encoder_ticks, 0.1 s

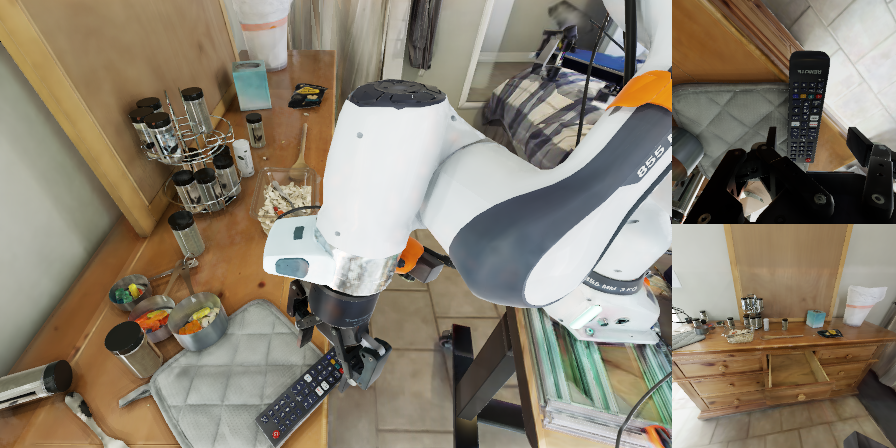R joints 17 2 18 -137 9 152 -30, 447 326 77, 13 19 -97, -85 52 -1, 76. Camera 387 509 507, 17 -71 -69, -97 -24 0
2246,2076,2250,488,2145,3776,1708,76

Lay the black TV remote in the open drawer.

2247,2136,2249,495,2130,3828,1716,76
